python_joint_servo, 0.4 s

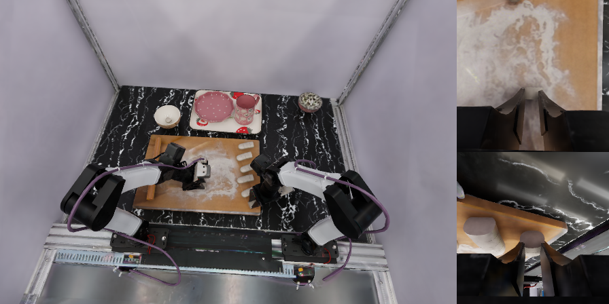R joints 41 88 44 -47 -8 106, 145 -105 32, -8 11 -99, -91 -42 3, 18. L joints -26 83 31 -6 45 49, 209 95 42, 3 -80 -60, -100 -3 -1, 18. Camera -162 1 934, 51 0 -86, 4 -100 2
right.servo_j([0.707, 1.534, 0.776, -0.817, -0.133, 1.844])
right.gripper.move(0.018)
left.servo_j([-0.454, 1.454, 0.537, -0.103, 0.791, 0.859])
left.gripper.move(0.018)

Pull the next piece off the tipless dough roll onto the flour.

right.servo_j([0.708, 1.544, 0.773, -0.786, -0.146, 1.862])
right.gripper.move(0.000)
left.servo_j([-0.445, 1.489, 0.515, -0.058, 0.850, 0.875])
left.gripper.move(0.000)
